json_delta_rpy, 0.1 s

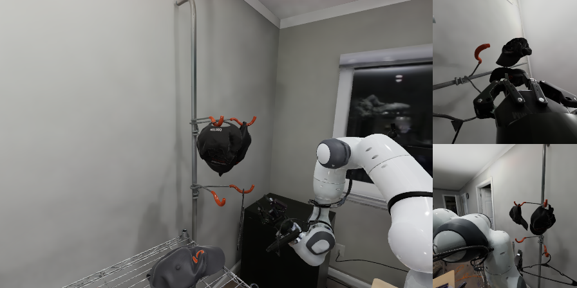R 548 -122 138, 64 33 69, -63 -28 72, 44. Camera 69 654 537, 70 -70 -16, -71 -71 2

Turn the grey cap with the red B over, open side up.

{"arm": {"position": {"x": -0.1, "y": 8.4, "z": -3.4}, "rotation": {"roll": -2.4, "pitch": 2.5, "yaw": 2.1}}}
